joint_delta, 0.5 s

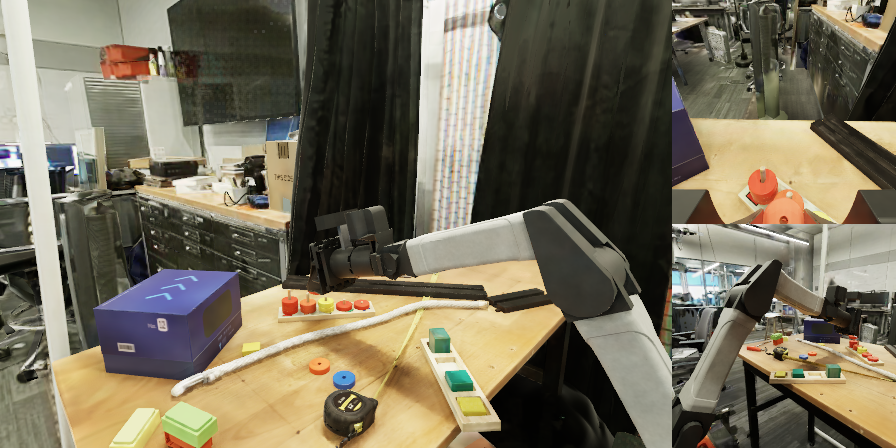R joints 2 122 101 5 0 0, 632 19 85, 96 3 -29, 3 -100 0, 32. Camera 67 476 393, 72 -66 -23, -68 -73 -2

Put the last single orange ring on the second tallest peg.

R496504500489499500488
